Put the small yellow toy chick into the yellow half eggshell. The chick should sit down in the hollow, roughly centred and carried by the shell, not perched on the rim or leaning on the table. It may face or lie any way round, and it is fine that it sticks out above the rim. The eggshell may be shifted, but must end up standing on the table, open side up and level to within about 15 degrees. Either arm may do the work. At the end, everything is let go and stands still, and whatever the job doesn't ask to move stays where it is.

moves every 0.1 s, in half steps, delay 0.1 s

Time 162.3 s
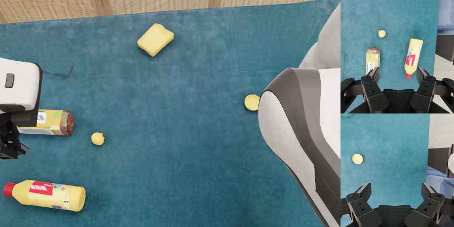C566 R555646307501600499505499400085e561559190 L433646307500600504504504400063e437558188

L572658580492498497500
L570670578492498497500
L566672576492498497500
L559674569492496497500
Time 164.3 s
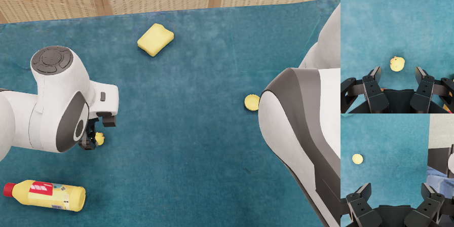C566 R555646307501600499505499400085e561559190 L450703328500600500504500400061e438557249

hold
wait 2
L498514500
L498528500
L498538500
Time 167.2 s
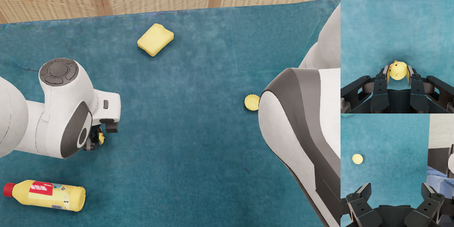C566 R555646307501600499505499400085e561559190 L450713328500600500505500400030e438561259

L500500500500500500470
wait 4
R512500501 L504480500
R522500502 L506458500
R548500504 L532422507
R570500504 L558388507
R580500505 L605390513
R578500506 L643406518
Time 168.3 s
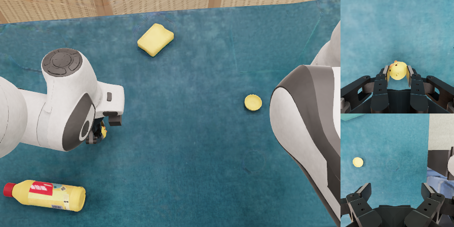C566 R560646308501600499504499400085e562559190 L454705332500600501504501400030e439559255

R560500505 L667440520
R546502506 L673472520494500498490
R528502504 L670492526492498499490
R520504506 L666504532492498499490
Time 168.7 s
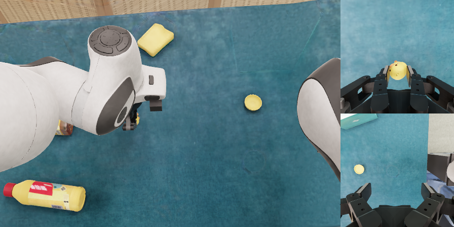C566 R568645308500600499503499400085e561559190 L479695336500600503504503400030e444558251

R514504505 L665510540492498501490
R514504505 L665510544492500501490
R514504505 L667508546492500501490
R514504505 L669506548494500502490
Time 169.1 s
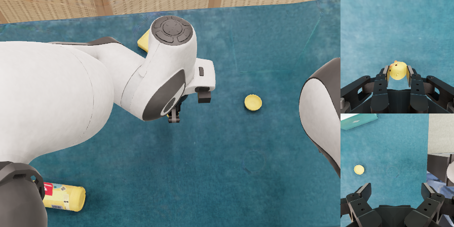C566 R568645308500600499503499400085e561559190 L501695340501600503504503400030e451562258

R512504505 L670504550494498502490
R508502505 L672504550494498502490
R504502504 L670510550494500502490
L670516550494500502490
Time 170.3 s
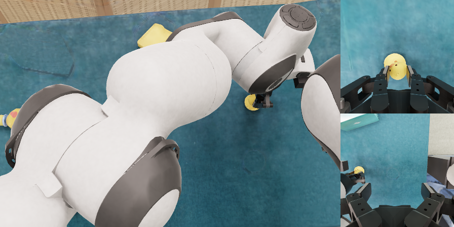C566 R570646308501600499505499400085e561559191 L558704353501600502504502400030e478593278

L500482504
L498484500
L500488500
L500492498
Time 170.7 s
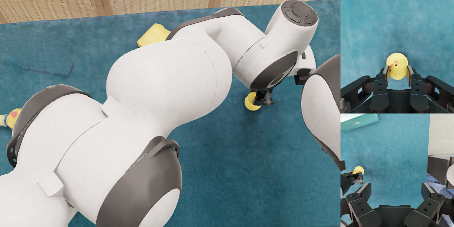C566 R570646308501600499505499400085e561559191 L558703354500600501505501400030e478594278

L502496496
L502500496
L502502496
L502502496
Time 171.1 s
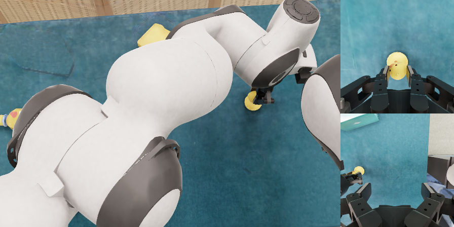C566 R570646308501600499505499400085e561559191 L558702355499600501505501400030e478594278

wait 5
L500512502
L502522502
L504530504
L505532506
L507528511
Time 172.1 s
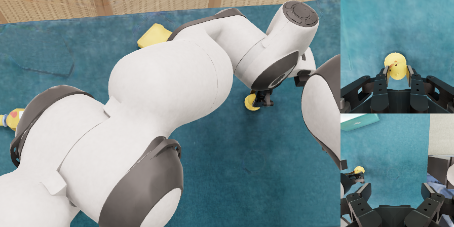C566 R570645309501600499505499400085e561559191 L557705353499600499505499400030e478595278

L509524513
L509520513
L509520515
L509518513
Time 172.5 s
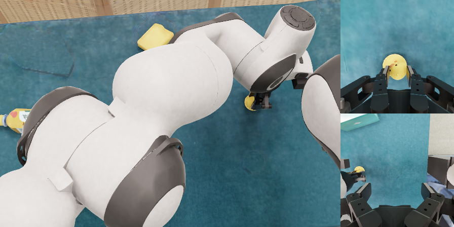C566 R570645309501600499505499400085e561559191 L557708353498600498505498400030e479597279

L509512513
L509508513
L507504513
L507502513
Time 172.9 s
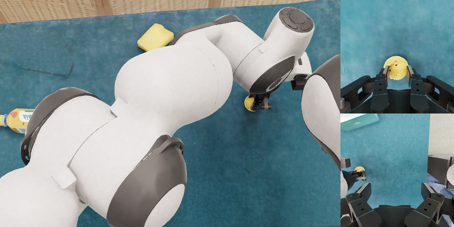C566 R570645308501600499505499400085e561559191 L558710354499600498505498400030e479599280

L507502511
L507502511
L505502508
L502502506
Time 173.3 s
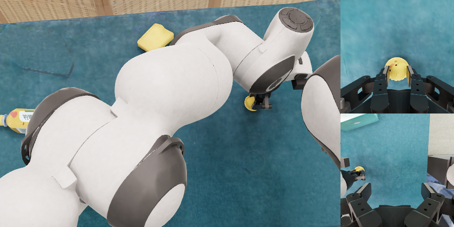C566 R570646308501600499505499400085e561559191 L558710354500600499505499400030e479599280

L500502504
hold
hold
hold
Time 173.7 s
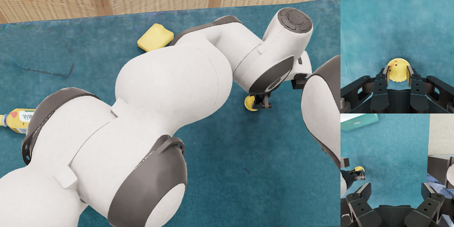C566 R570646308501600499505499400085e561559191 L559711355500600500504500400030e479599280

hold
hold
hold
hold
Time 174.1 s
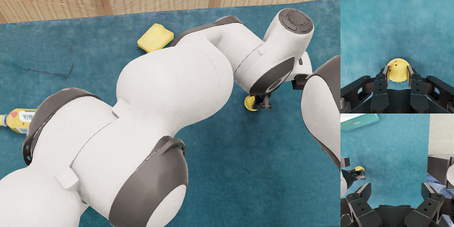C566 R570646308501600499505499400085e561559191 L559711355500600500504500400030e480599280

L498498502500500500532
L498498500500500500532
L500498500500500500532
L500498500498500500524
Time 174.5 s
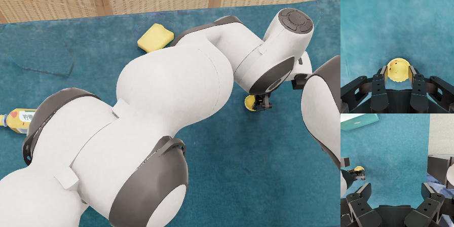C566 R570646308501600499505499400085e561559191 L559711355500600500504500400041e480599280

L500498500498500500516
L498500500498500500508
L498500498
hold
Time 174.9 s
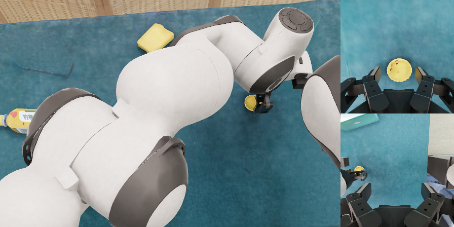C566 R570646308501600499505499400085e561559191 L559710355500600500504500400061e480599280

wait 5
L498484498
L500466498
L502430498
L502396496
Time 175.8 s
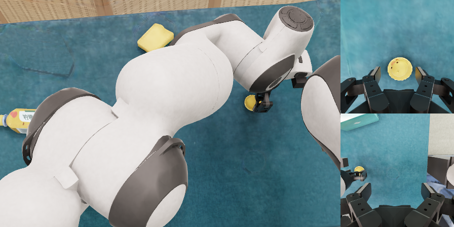C566 R570646308501600499505499400085e561559191 L558709356499600500504500400061e479599280

L501382492
L499382490
L495408488
L495434486
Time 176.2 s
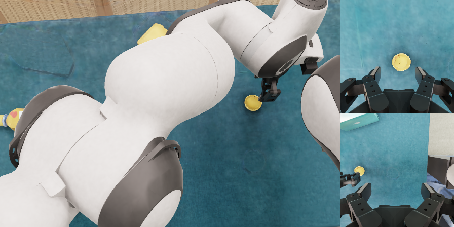C566 R570646308501600499505499400085e561559191 L559694357500600501504501400061e478594278

L495464486
L495484486
L497494486
L497494486
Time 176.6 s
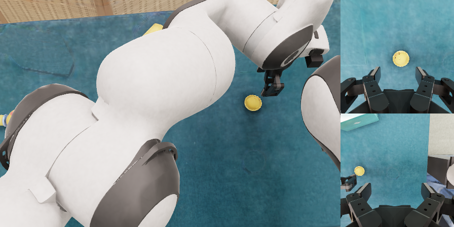C566 R569646308501600499505499400085e561559191 L559689357499600501504501400061e477591276

L497494486
L497494488
L497494488
L495496490
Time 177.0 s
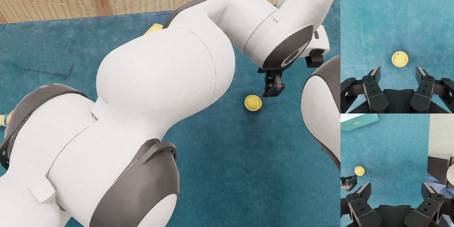C566 R569646308501600499505499400085e561559191 L559688356500600500504500400061e477591276

L495496492
L495496494
L496496498
hold
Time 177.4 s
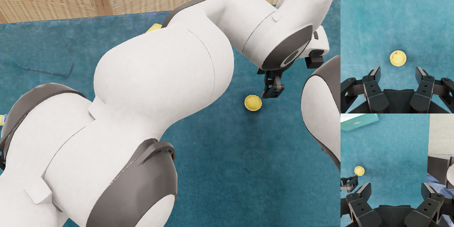C566 R569646308501600499505499400085e561559191 L559688355500600499504499400061e476590276

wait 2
L502504502
L502502502
L502502502
L504502504
L504502504
L504502504
L504502504
L504502504
L504502504
L502502502
hold
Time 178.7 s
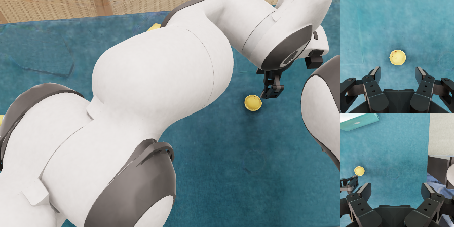C566 R569646308501600499505499400085e561559191 L558688355500600499504499400061e476589276

hold
hold
hold
hold
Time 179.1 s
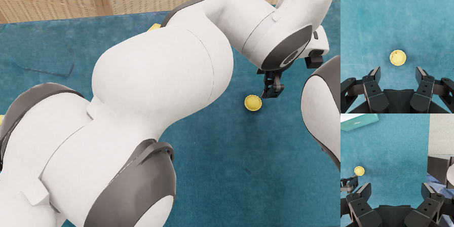C566 R569646308501600499505499400085e561559191 L559688355500600499504499400061e476589276

hold
hold
hold
hold
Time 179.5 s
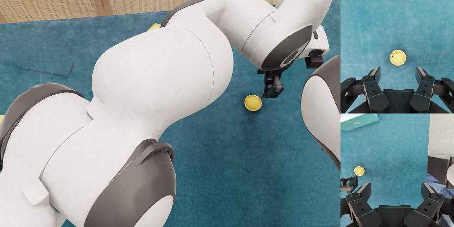C566 R569646308501600499505499400085e561559191 L559688355500600499504499400061e476589276

done
